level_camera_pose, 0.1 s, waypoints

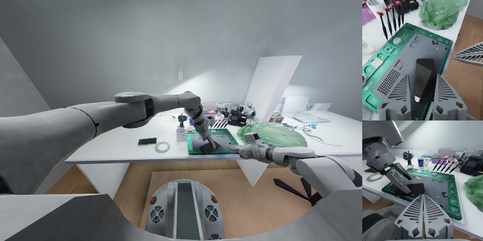R 312 485 493, -32 56 76, 92 0 39, 0. L 204 516 561, 41 90 18, 49 -5 -87, 89. Base. Camera 578, 0 50 87, 100 0 0
R578621373468556576592500539000 L551629390541590518549495413089 B500500500

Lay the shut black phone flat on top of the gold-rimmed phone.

R578621373468556576592500538000 L553628390540590519549496413090
